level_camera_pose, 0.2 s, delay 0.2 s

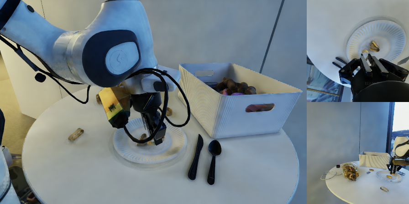R 19 307 400, 23 97 10, -40 0 92, 23. Camera 346, 2 44 90, 100 -4 0
R505577350523597510460500592023

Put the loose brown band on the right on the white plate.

R507580350525596511459500591000
